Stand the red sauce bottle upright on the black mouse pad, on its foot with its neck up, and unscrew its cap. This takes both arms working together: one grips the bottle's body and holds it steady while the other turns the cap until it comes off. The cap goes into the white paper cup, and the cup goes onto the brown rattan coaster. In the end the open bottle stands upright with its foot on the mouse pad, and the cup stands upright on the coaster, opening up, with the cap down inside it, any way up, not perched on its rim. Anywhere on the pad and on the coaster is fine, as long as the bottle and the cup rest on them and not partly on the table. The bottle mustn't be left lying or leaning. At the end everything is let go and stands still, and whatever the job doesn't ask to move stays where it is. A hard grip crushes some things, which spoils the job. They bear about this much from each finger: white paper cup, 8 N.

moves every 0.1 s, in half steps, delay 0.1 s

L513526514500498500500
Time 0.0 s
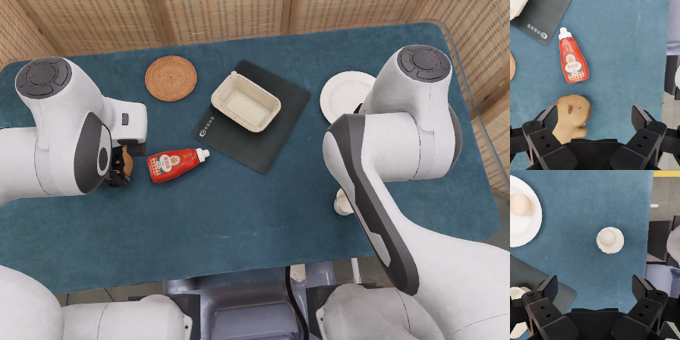C572 R554698322500600497508497400085e563611206 L433695319500600502506502400085e438611200

L523550527500496502500
L536580540498490504500
L539586547497486506500
L539586547499484508500
L539586547499484508500
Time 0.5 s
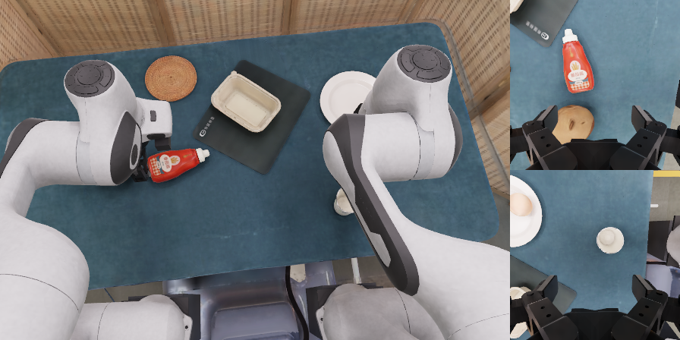C572 R554698322500600497508497400085e563611206 L440711327497600501514501401085e439607214

L537586546497484508500
L535584548497484508500
L535584548497486508500
L535584546497486508500
L531576542498488504500
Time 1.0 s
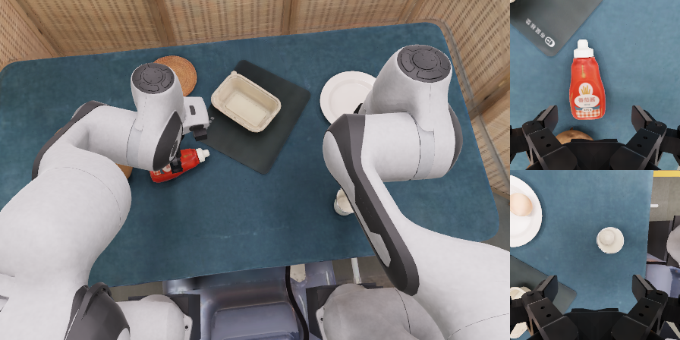C572 R554698322500600497508497400085e563611206 L450733337490599497527500404085e441604241

L528566539498492504500
L512532521
L503506508
L498492500
L498496496
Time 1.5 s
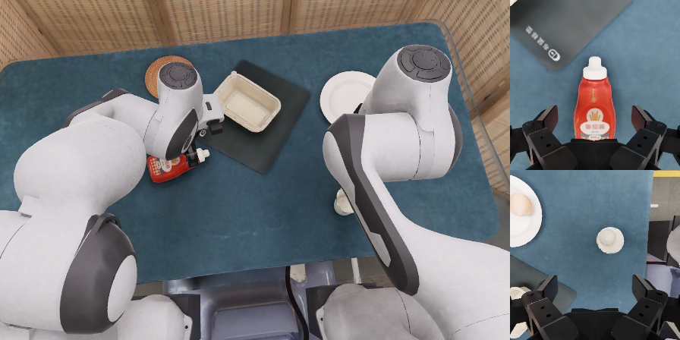C572 R554698322500600497508497400085e563611206 L454744343488599495532499405085e440607258

hold
hold
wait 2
L494524499502500498491
L490548499502500500491
L484576496500500500494
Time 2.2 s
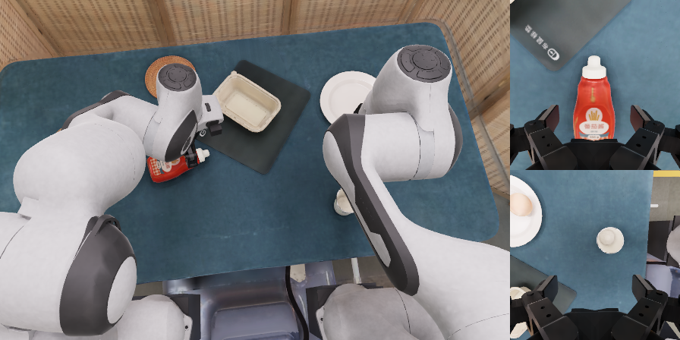C572 R554698322500600497508497400085e563611206 L454746343489599496532500405079e440607259

L486584500
L490570503
L492554503
L496526502
L498512502
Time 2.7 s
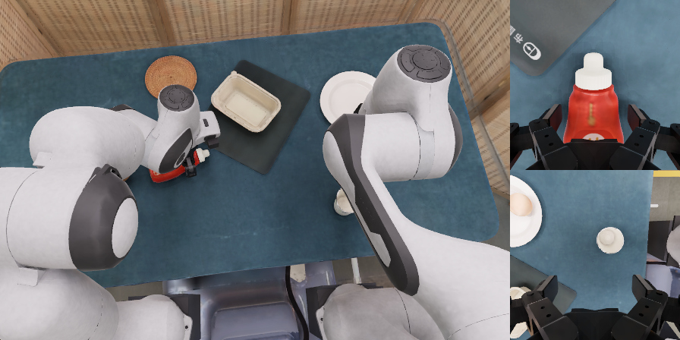C572 R554698322500600497508497400085e563611206 L451763342489599495532499405076e437613272

L498502502502500502460
L500500502500500500460
L500500500500500500460
L500502500500500500460
L498502500500500500460
